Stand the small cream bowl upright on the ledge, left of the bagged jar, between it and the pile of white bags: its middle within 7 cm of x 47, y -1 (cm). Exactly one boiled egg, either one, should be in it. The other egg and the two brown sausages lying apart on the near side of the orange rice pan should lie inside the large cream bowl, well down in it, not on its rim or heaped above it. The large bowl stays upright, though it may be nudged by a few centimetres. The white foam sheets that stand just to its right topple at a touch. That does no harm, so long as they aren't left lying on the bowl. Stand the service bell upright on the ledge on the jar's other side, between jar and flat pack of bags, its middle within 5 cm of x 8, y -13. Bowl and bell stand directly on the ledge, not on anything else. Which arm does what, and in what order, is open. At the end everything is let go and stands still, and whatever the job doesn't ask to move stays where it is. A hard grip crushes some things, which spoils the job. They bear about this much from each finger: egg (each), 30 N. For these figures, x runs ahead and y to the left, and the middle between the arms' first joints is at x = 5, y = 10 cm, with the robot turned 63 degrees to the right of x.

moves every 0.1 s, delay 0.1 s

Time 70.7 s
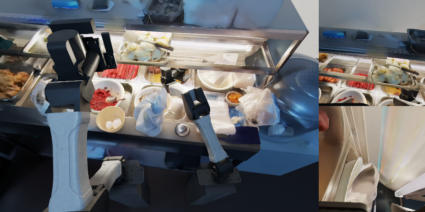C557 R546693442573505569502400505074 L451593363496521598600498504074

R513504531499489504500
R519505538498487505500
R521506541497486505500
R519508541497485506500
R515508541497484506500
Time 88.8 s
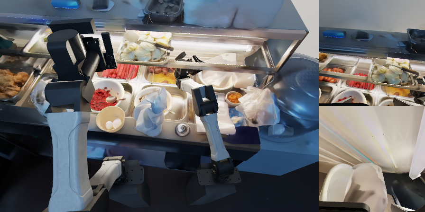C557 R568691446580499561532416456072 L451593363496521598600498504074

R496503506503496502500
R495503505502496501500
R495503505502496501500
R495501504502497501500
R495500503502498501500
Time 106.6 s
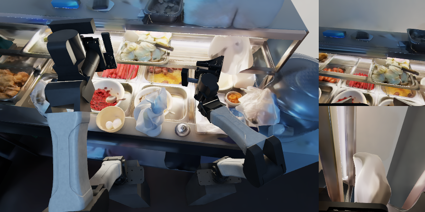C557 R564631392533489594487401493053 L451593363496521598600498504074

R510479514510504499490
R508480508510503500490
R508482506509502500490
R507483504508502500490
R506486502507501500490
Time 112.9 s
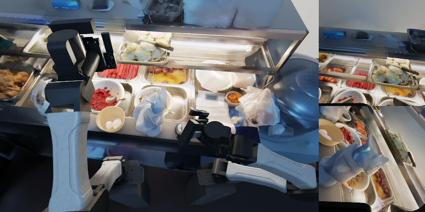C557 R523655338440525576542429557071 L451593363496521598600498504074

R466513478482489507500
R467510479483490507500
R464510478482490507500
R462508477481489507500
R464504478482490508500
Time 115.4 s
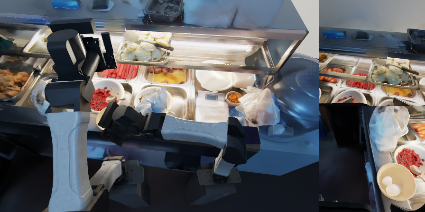C557 R448667327423556530532493595071 L451593363496521598600498504074

R478524518487505492500
R485533524486506490493
R493538524485505488493
R497537522486504488494
R499536522486504489496
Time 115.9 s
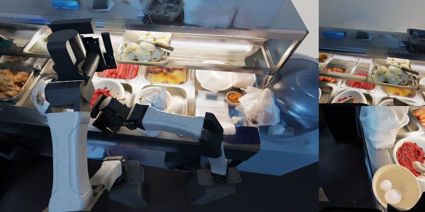C557 R439675337429565529537499593061 L451593363496521598600498504074

R501535519487503489493
R501533516487503490500
R503527509489502492505
R505524506490502493494
R505521503490502493500
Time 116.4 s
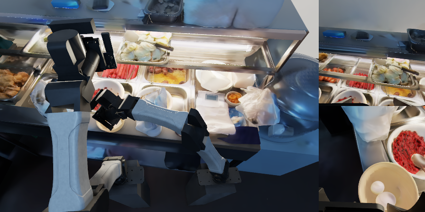C557 R436684347437573526541503591056 L451593363496521598600498504074

R502519505491502494500
R502519505491502495500
R505520504491502494500
R506519502492502494500
R505518502492502495500
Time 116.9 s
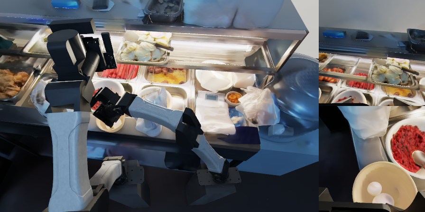C557 R435687350440576524542505591051 L451593363496521598600498504074

R505517501492502495500
R504517502493502495500
R505515500493502496500
R506514498494502496500
R506513497494502496500
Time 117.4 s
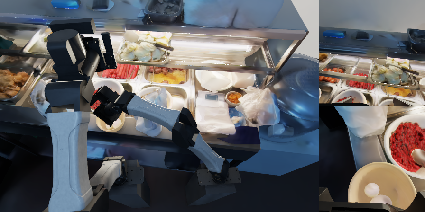C557 R435689352441578523543506590051 L451593363496521598600498504074

R505512497494502497500
R505512497494502497500
R504511497494502497500
R504510498495501497500
R503507498497501498500
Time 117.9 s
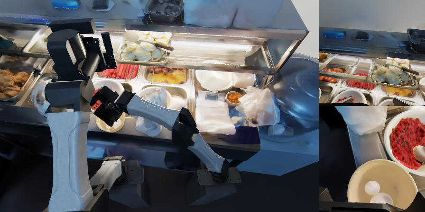C557 R435691351443580521544508590051 L451593363496521598600498504074

R502503498
hold
hold
hold
R500494499501499501500
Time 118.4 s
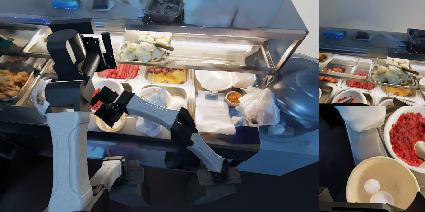C557 R436692351445581519545509589051 L451593363496521598600498504074

R499489498501499503500
R497474496503499506500
R495460494505498509500
R489444487508497515500
R482429480511495520500
R489423467514495523500
R488435472513495520500
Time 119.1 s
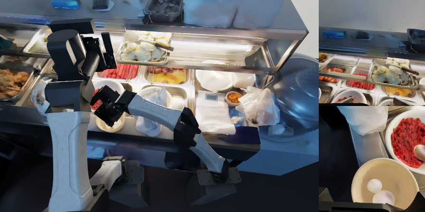C557 R436686348440577520543510590051 L451593363496521598600498504074

R499441468513497518500
R506453476513500516500
R521467475512503512500
R526469476512504510500
R526468478512503512500
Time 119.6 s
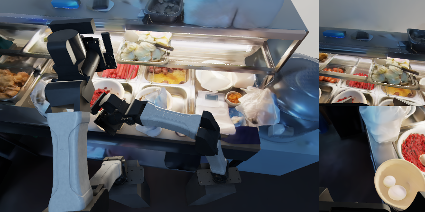C557 R441676334431569522536507593051 L451593363496521598600498504074

R527468480512502513500
R531472482511502513500
R522474489509503511500
R522477490508501511500
R525482490508500511500
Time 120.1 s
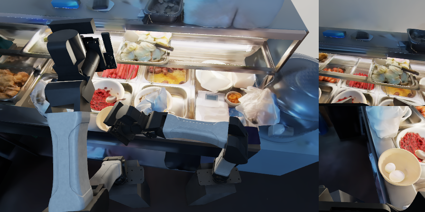C557 R455673325427563526536502593051 L451593363496521598600498504074

R535489487507499510500
R527486490507499509500
R525483491508498511500
R527485492508498512500
R536491489507497510500
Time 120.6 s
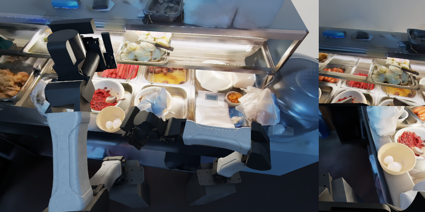C557 R468673321423558527535503593051 L451593363496521598600498504074

R528490492507497508500
R527488496507499509500
R531491499507500509500
R540497500506502508500
R533495502506502507500
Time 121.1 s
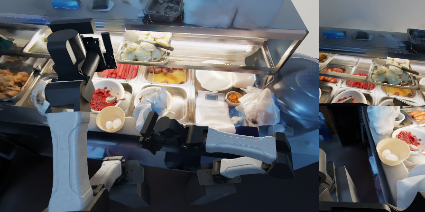C557 R482674318420553529536502593051 L451593363496521598600498504074

R532495505506504506500
R535500507506506504500
R543505509505508502500
R536505508504507501500
R536506511504509500500
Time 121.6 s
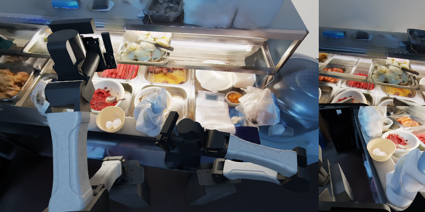C557 R496673320419545537543503590051 L451593363496521598600498504074

R539510514504510500500
R546513517504513499500
R535510512504509499500
R531509514504509499500
R531510518504511499500
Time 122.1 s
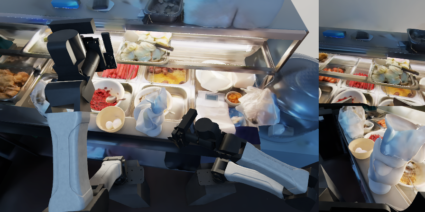C557 R510673327424540551557503582051 L451593363496521598600498504074

R535512522504513499500
R534511523505514499500
R532508526506515500500
R526507523505512499500
R525504526507513501500
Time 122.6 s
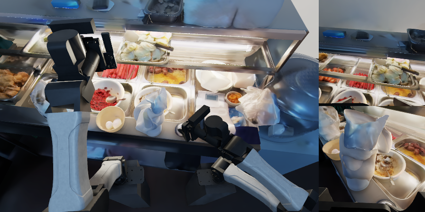C557 R523677337438539568575502567051 L451593363496521598600498504074

R524500530508514502500
R520498529509513502500
R519496533510513503500
R517496538511514503500
R518498538510514502500
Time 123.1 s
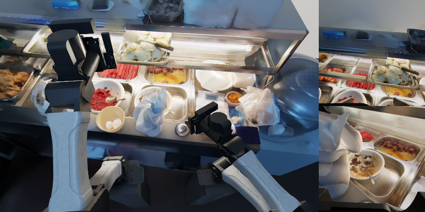C557 R532679348453536581587502550051 L451593363496521598600498504074

R514498541512514503500
R512494545514515504500
R512493547515516505500
R509490550516516507494
R506486551519516508494
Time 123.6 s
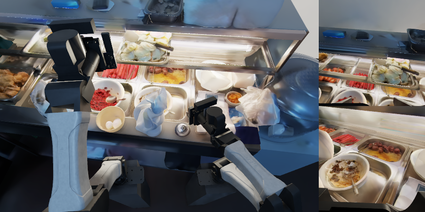C557 R535685363465533588593502536051 L451593363496521598600498504074

R504483547519514508500
R503481547520514508500
R501478548521513507500
R502479541520512506500
R502477542520511502500
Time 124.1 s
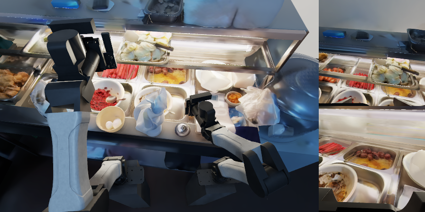C557 R534691380477525594597502523045 L451593363496521598600498504074

R502471546522510499500
R501469542521509497500
R503472543520507490500
R505474544520507484500
R506479544518506478500
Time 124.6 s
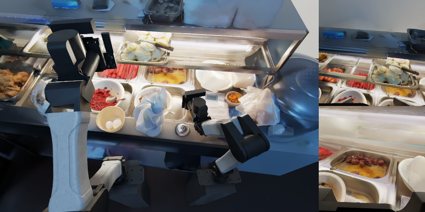C557 R534695394485516598599495516045 L451593363496521598600498504074

R508484540516505474500
R509484534514505472500
R509484532513504471500
R511486531512505471500
R512488530511506470500
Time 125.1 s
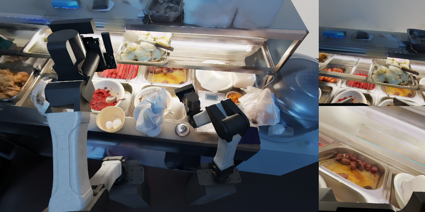C557 R533698408489510599593465514045 L451593363496521598600498504074

R514490531509508470500
R516489532508511471500
R519487533506515473505
R521486533505518474505
R522486530502521477509
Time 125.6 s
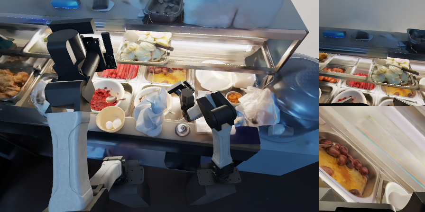C557 R535700421498506600577436506048 L451593363496521598600498504074

R523490528499524479505
R523494524495527482509
R524497521493529484505
R519501509493523488500
R517502505493521489506
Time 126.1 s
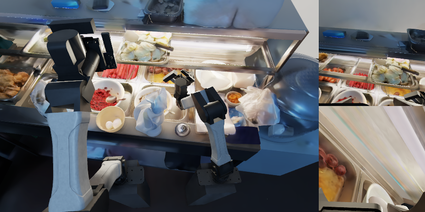C557 R541695435525501597563423485059 L451593363496521598600498504074

R515504504493520490506
R512502508493520490500
R508501503494515492500
R507500500495513493500
R507500499495512494500
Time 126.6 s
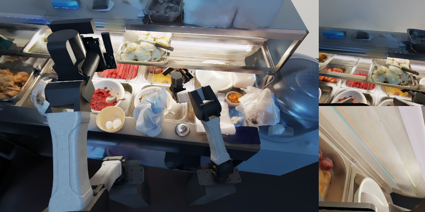C557 R545695440543503590553418477065 L451593363496521598600498504074

R506500502496512494500
R505500502496511494500
R505501500496510494500
R505501500496510495505
R505500500496510495505
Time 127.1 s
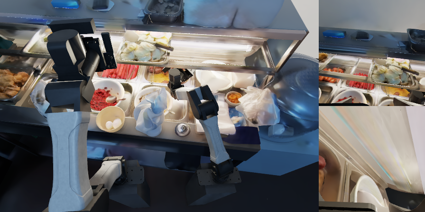C557 R547695443552502585547416473065 L451593363496521598600498504074

R504500499496508495500
R503500497496506496500
R502501495497504496500
R501501496497504497500
R500500496498503497500
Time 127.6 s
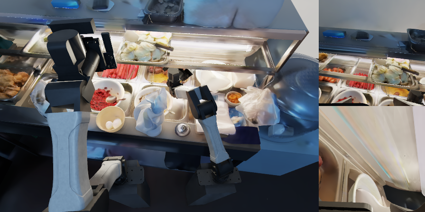C557 R548695444556503583544415473070 L451593363496521598600498504074

R500500496498503497500
R500500497499502498500
hold
hold
R498498500
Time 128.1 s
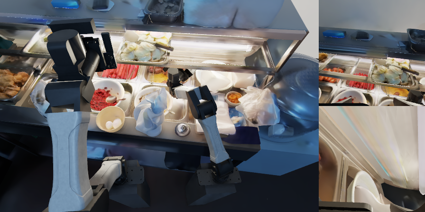C557 R549695443559503581541413473070 L451593363496521598600498504074

R498498501
R498499501
R498499501
R498500500
hold
hold
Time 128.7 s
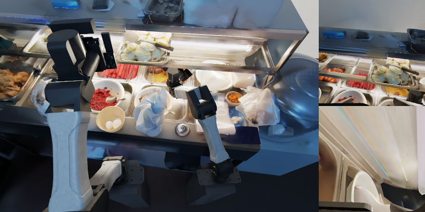C557 R548695443559503581541413473070 L451593363496521598600498504074

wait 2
R501500503499500499496
R503499505498500497500
R505499510495500494487
R509498514492500490491
R512498518489500487487
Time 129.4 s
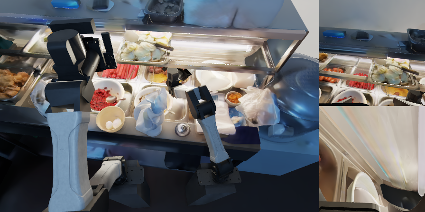C557 R548695444559502581539412474054 L451593363496521598600498504074

R515499520486500484490
R520501522483500482487
R523502523481500480487
R526503520480500481487
R529503517480500481487
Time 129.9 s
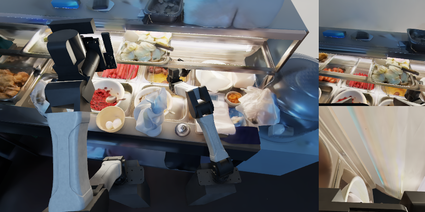C557 R551693452560500580523404483024 L451593363496521598600498504074

R532503512481501484492
R533503508484502486487
R526503506487501490495
R522504502490503493500
R518504499492503495495
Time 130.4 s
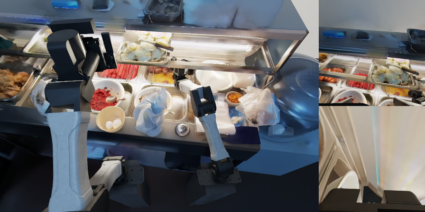C557 R561693455563502578507400498003 L451593363496521598600498504074

R516504497494504496500
R515504497494504497500
R516505496495505498500
R518505494496506499500
R519505493496507499500
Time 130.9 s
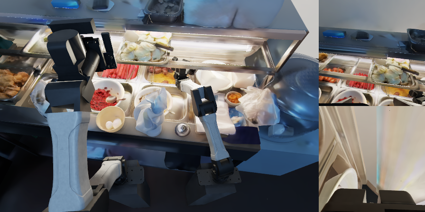C557 R563693455565503576504400500000 L451593363496521598600498504074

R518505493496507499500
R517505493496507499500
R516505493496507499500
R514504495497505499500
R513504496497504499500
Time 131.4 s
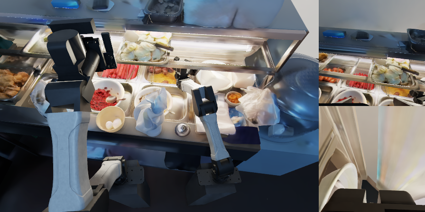C557 R566693453568503573503400501000 L451593363496521598600498504074

R512504497497503499500
R511504497497503499500
R511504497497503499500
R511504498497503499500
R510504498497503499500
R507504498497502500500
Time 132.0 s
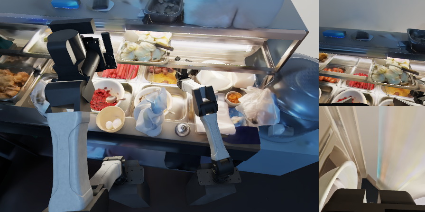C557 R568693453570503571503400502000 L451593363496521598600498504074

R502503499
R498502500
R497500501
R497499501
R497498501
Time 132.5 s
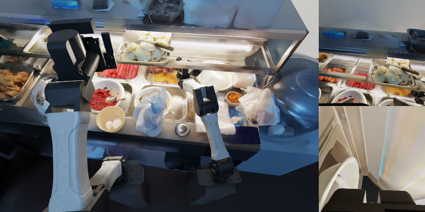C557 R570694452571505570502400505000 L451593363496521598600498504074

R497498501
R498498501
R499498501
hold
hold
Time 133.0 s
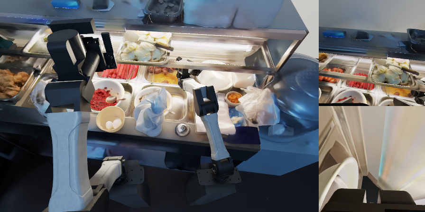C557 R570694453571505570502400505000 L451593363496521598600498504074

hold
hold
R500500498500501500500
R500500496500502499500
R500500492500505499500
R499500488501507499500
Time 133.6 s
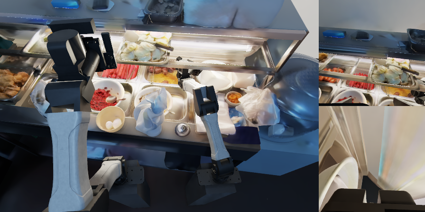C557 R570694452572505569503400504000 L451593363496521598600498504074

R498498485501509499500
R497496483501510498500
R496493482502510498500
R496491482502510498500
R497489482503510497500
